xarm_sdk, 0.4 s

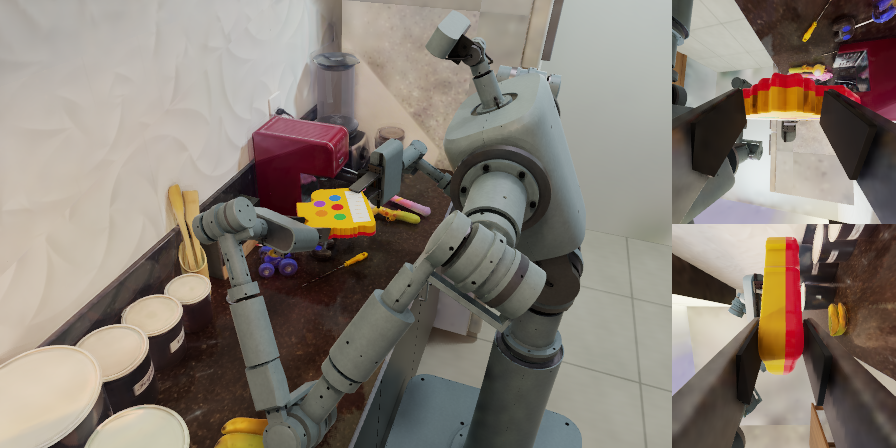R 324 -12 301, 24 97 -1, 0 -1 -100, 31. L 355 176 318, -21 -84 -50, 97 -24 0, 60. Camera -27 995 948, 31 -77 -56, -93 -37 0
right.set_servo_cartesian([323.9, -12.4, 301.1, -90.4, -0.4, -14.1])
right.set_gripper_position(298)
left.set_servo_cartesian([355.1, 176.1, 318.2, -179.7, 60.2, 76.3])
left.set_gripper_position(577)

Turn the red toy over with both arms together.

right.set_servo_cartesian([323.9, -12.3, 301.4, -90.4, -0.3, -14.1])
right.set_gripper_position(0)
left.set_servo_cartesian([357.3, 173.9, 310.3, -179.1, 60.4, 77.0])
left.set_gripper_position(562)
